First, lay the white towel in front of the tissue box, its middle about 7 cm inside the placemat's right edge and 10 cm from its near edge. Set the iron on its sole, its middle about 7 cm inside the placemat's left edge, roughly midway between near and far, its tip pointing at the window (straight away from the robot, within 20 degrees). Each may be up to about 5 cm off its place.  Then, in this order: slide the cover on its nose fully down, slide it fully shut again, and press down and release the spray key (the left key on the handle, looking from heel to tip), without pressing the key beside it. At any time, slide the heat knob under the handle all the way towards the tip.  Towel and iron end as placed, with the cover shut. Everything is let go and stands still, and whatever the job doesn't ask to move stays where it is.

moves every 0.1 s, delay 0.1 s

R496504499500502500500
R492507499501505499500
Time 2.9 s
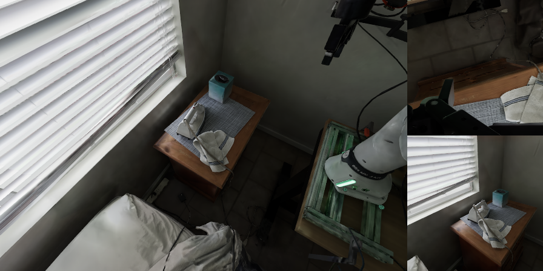C560 R599589365502596471428481433087e669512291

R481517497502512498500
R470526496502518498500
R474522495502515498500
R473525495502517498500
R470527496502520498500
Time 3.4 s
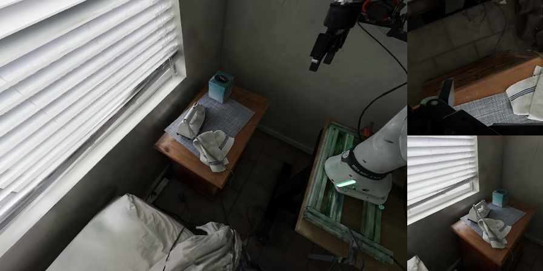C560 R593596364501596472420484442087e667511292

R474523496502518499495
R472526496502519498494
R469528496502521498495
R473524496502519499500
R472526496502520498500
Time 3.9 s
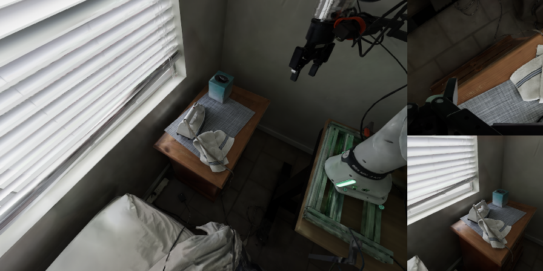C560 R583605363498597475409488461081e662509294

R470528496502522498500
R474524497502519498500
R472527497502520498500
R470529497502522498500
R474524497502519498500
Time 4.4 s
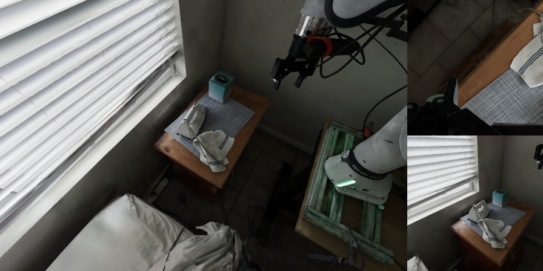C560 R572614362496598479402492482081e655508297

R473527497502519498494
R470528497502521498494
R474524497502518498500
R472527496502520498500
R469529496502522498500
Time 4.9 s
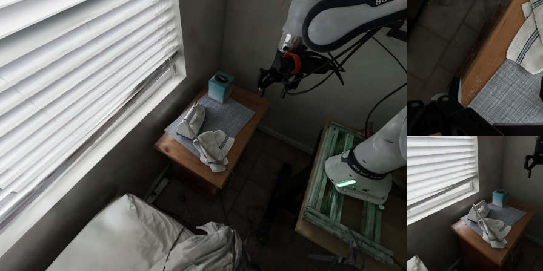C560 R562624360495599484400495504075e647506301

R473524496501519499500
R471527496501519498500
R468529496501521498500
R471523497501518498500
R467525497501519498494
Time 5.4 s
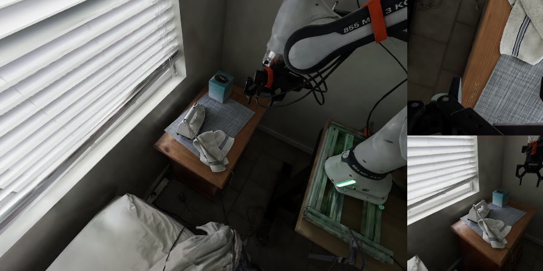C560 R553634359494599488404498527075e638506307

R464527498501521498494
R468523499501518498495
R466526498502519498500
R464528499502520497500
R469524499502517497500
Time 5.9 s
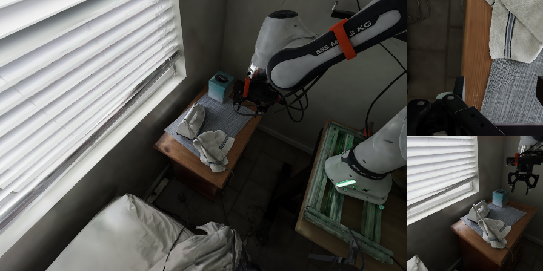C560 R543643357494599491413499548069e627508313

R466527498502518497500
R464529499503520497500
R468524499502517498500
R466527498502518498494
R466527499502519498494
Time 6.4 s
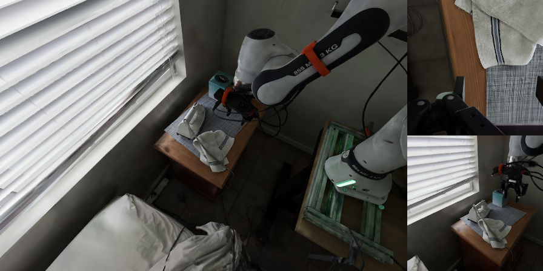C560 R533652356496600495426501567068e616511320

R468525500502517498500
R470523500502516498500
R474520502502514498500
R477517503502512498500
R480514503502510498500
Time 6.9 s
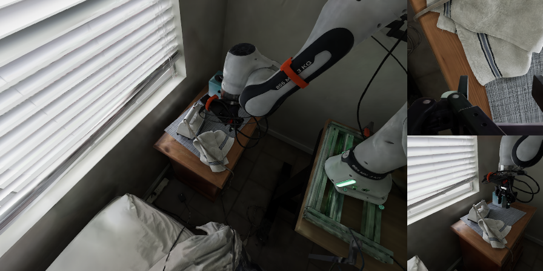C560 R524660354498600497440501580062e606516325

R483512503502508499500
R486510503502507499500
R487509503502506499500
R488508503502506499500
R488507503502506499500
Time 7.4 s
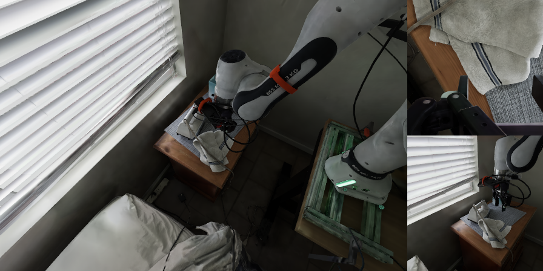C560 R520664354500600498447502585062e601520327

R489507503502505500500
R491505503502504500500
R493503504502502500500
R494502504
R495501504
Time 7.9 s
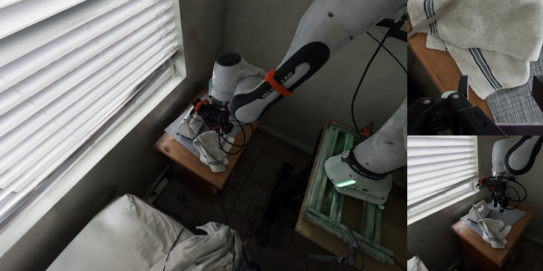C560 R518666354500600499451501587062e599521327

R496500503
R496500503
R496501502
R497501501
hold
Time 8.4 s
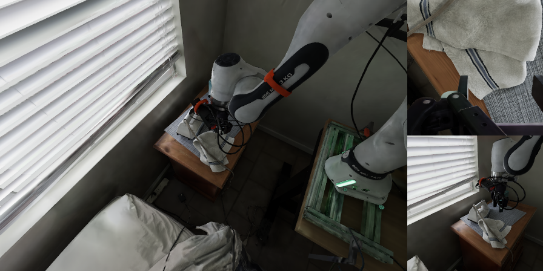C560 R517666354500600500451500587062e598522327

hold
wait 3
R501504500
R501509499
R501524497500499500490
R502537496500499500490
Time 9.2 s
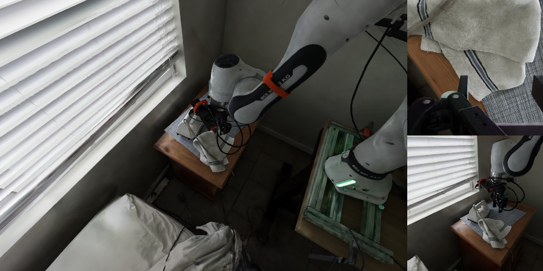C560 R517667355500600500451500587061e597523327

R502547494500498500485
R502551494500498499493
R501548495500498499494
R499534497
R495528497
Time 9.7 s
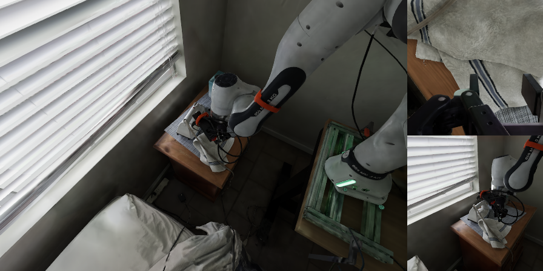C560 R518683352500600500449500586044e589530330

R493522497
R492519496
R491516495
R491513495
R491510496
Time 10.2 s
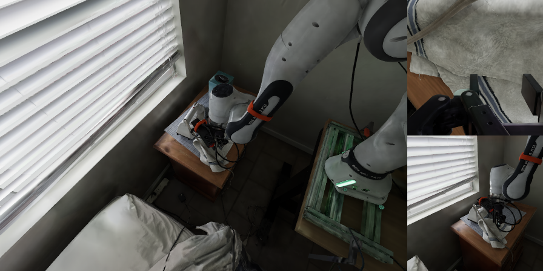C560 R516692350501600500449500586044e583536331

R492508497
R492507497
R493507497
R493507497
R495506498
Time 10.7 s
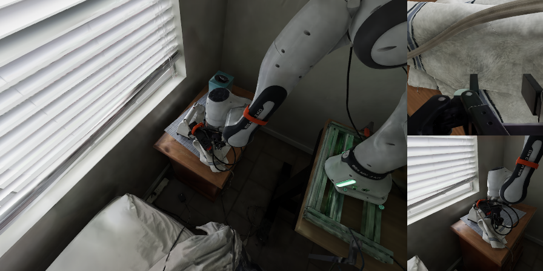C560 R513694349500600500449500586044e581539330

R497504499499500500460
R499503500499500500460
R500503499499500500460
R501503499499500500468
R501503499499500500477
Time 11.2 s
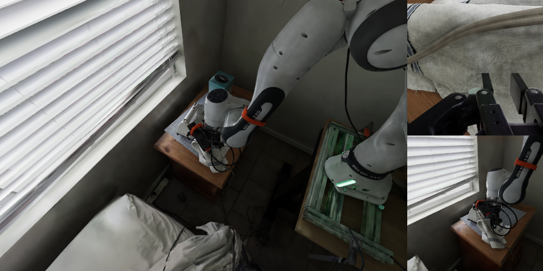C560 R512695349500600501449500586018e580540330

R500502499499500500487
R501502499499500500491
R501502499499500500491
R501501499499500500491
hold
hold
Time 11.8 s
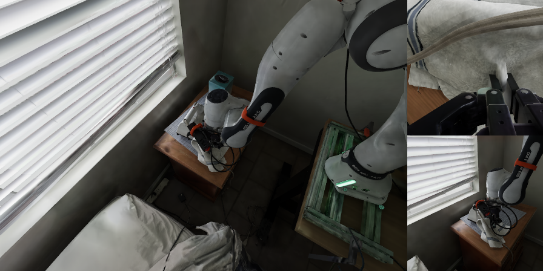C560 R512695349500600500449500586009e580540330

hold
hold
hold
hold
hold
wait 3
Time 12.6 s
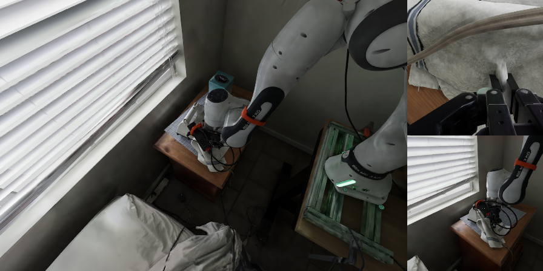C560 R512695349500600500449500586009e580540331

hold
R501495499
R501489499
R503478503
R505466507
R513466520
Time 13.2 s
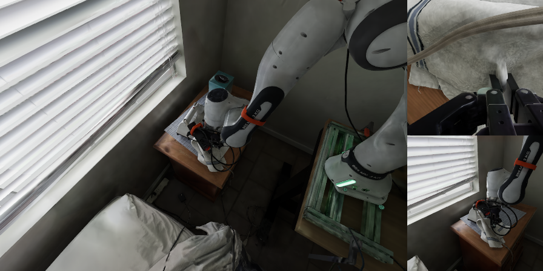C560 R512695349500600500449500586009e581540331

R521469532501499499491
R528474539
R532479542
R533481542500499499491
R531482541
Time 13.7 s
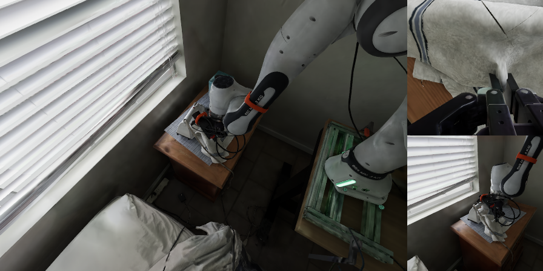C560 R518691362499600500448500586009e585537335

R524482530
R523482529501498499491
R523482530
R525482535
R522482530
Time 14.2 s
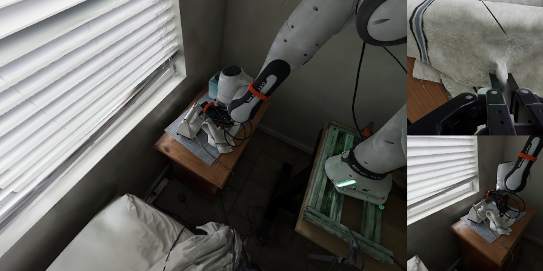C560 R526691375500600499447500585009e589536342

R523482532
R523482534501499499491
R525482538
R520482532
R520483534500499499491
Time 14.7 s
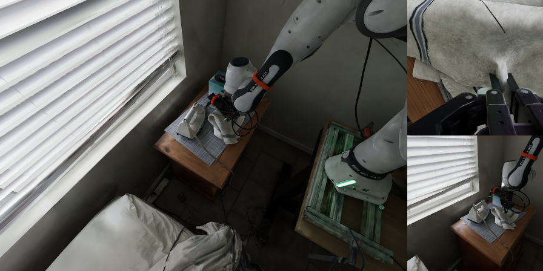C560 R534691388500600500446500584009e593536347

R519483536
R521484540500498499491
R517485533
R517487534
R516489533
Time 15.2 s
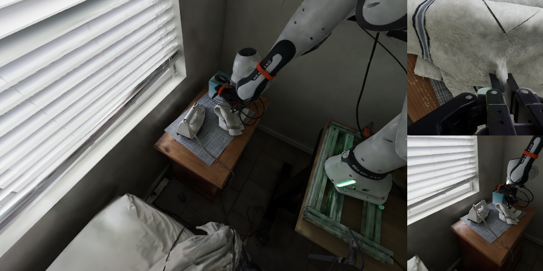C560 R542689401499600500445500583009e598536352

R515491532
R513492530
R509498523
R505502516
R502505510
